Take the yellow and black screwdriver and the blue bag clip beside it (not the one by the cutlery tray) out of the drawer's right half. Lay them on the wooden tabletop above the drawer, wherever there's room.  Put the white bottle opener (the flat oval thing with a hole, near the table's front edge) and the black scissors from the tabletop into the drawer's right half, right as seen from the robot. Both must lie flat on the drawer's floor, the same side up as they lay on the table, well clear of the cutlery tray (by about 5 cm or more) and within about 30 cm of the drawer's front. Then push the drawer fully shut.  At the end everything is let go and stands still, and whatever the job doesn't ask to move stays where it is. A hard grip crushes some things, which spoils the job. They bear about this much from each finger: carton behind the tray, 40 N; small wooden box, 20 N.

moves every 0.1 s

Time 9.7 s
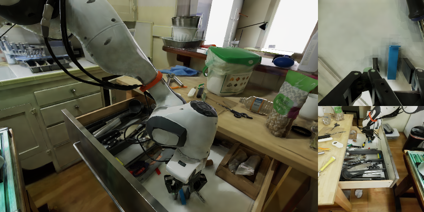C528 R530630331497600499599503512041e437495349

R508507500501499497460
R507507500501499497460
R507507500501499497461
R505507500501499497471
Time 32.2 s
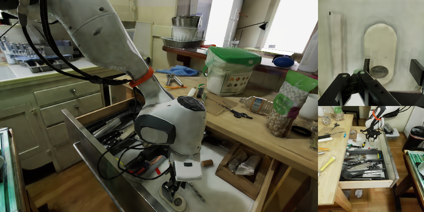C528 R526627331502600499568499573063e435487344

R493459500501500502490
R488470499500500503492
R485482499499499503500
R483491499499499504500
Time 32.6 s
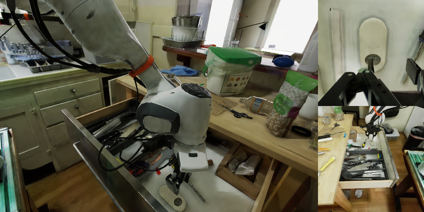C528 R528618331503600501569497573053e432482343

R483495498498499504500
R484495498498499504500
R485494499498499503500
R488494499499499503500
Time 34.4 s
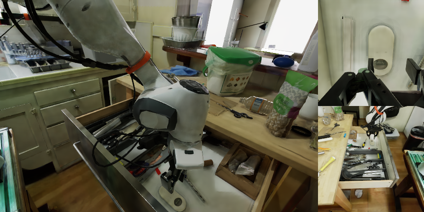C528 R523616331499600500569500572053e430480344

R512504543499512499500e503510518
R516505563500517499500e504514525
R517506574500519499500e504518529
R515507571500519500500e504519527
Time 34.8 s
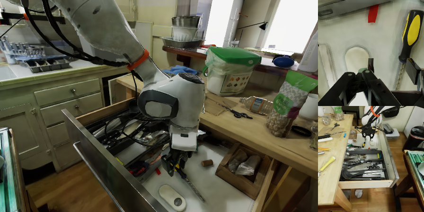C528 R526616349500600500580500560053e430481350

R513507553500515500500e505517520
R510506529500509501500e505513511
R508505510500505501500
R507503499
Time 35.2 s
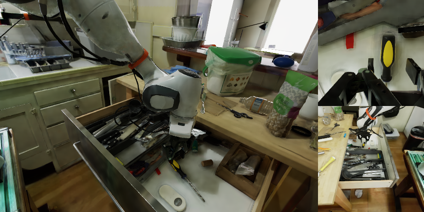C528 R527617360500600499585500552053e430484355

R506502497
R506501497
R505501498
R505502498
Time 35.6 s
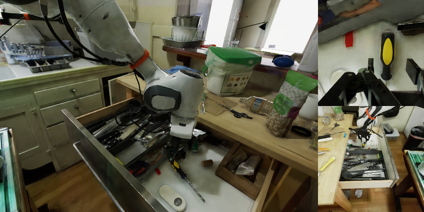C528 R528617359500600499586500551053e430484355

R503502499
R502502501
R501501502
hold
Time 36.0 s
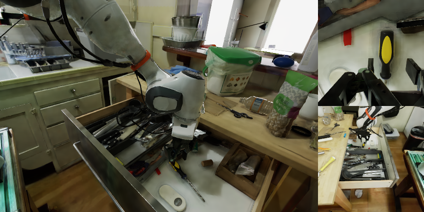C528 R529618359500600499586501551053e431485354

hold
R499499501
R498499501
R498499501
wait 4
R499504500
R500510500
R501522499501499500500
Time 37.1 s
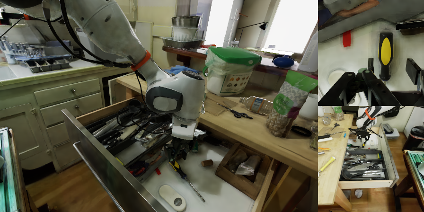C528 R528618359499600500586501552053e431486354

R502533499
R505536499500498499500
R509534499500498497500
R511526500500497497500
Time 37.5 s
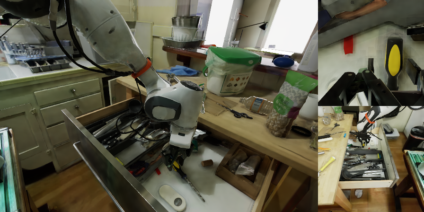C528 R526627359497600499586503552053e433490354

R512519501500498497500
R512511501501498497500
R512507501501498497500
R510505501501498497460
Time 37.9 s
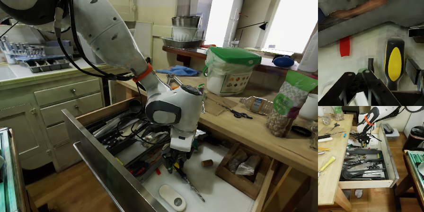C528 R527629359497600499585503552052e435493355

R509504501501499497460
R508504501501499497460
R508505501501499497460
R506505500501499498469
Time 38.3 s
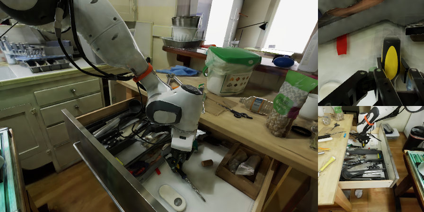C528 R528629359498600499585502553028e435493354

R504506500501499498472
R503501500500500499472
R502496500500500499472
R502483500
R502471500
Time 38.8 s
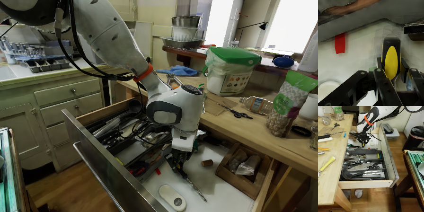C528 R529629359499600500585501553028e435493354

R501459500
R498449499
R494452498
R489459497
